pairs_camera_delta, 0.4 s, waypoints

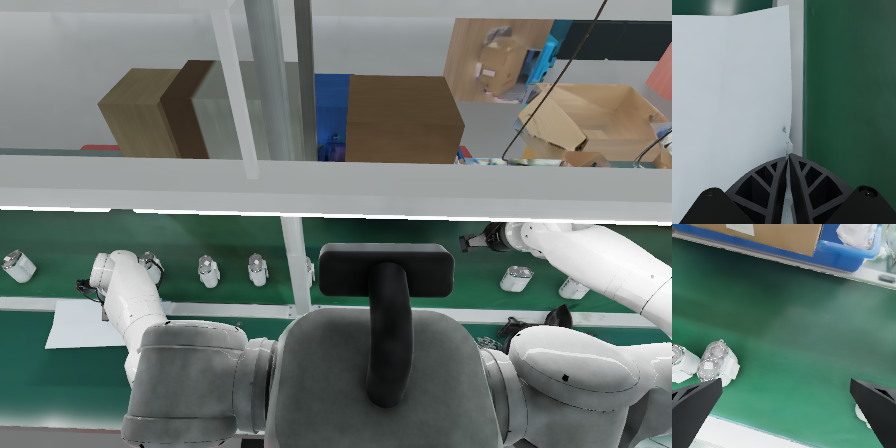R 368 49 929, -12 14 98, 97 -19 15, 89. L -636 214 1027, -53 40 75, -2 -89 45, 8. Camera 951, 0 -69 -73

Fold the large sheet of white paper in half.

R: grip=-1 | L: position x=-1 y=+2 z=+11 rotation rx=+0.4 ry=+0.2 rz=+0.4 grip=-8
